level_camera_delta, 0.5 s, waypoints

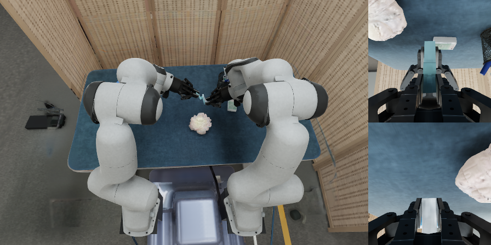R 119 1013 667, -74 67 7, -10 0 -100, 18. L 45 951 674, 86 51 -8, 9 1 100, 16. Camera 1126, -1 89 46, 100 2 0

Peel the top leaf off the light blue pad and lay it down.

R500500500500500500482 L495504502500500492500
